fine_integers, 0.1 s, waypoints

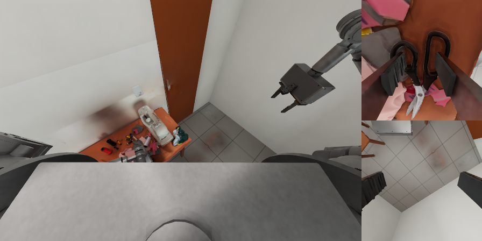R 427 -526 633, -1 -1 -100, 100 0 -1, 96. L 262 291 31, 0 0 -100, -79 -61 1, 39. Base. Camera 62 -1 1038, 53 0 -85, 0 -100 0
42729,-52620,63316,-22132,-22240,223,9600,26200,29062,3089,28149,-13860,-51,3872,0,0,0

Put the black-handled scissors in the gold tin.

42722,-52624,63329,-22129,-22242,229,9600,26221,29034,2200,28301,-13641,119,3812,-40,-8,9
